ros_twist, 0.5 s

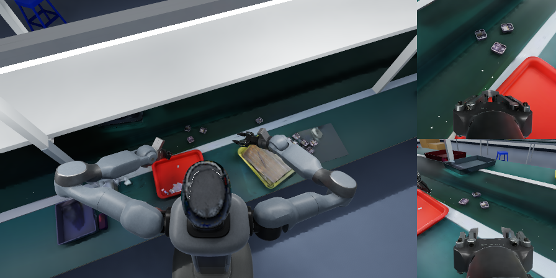R 549 -157 121, 47 67 -57, 82 -58 0, 53. L 478 235 63, 44 -24 -86, -50 -86 -2, 9. Camera -168 -18 1362, 50 2 -87, 0 -100 -2

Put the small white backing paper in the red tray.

right_twist: {linear: {x: 0.000, y: 0.000, z: 0.000}, angular: {x: 0.00, y: 0.00, z: 0.00}}
right_gripper: {position: 0.054}
left_twist: {linear: {x: -0.103, y: 0.067, z: -0.006}, angular: {x: -0.02, y: -0.02, z: 0.35}}
left_gripper: {position: 0.005}
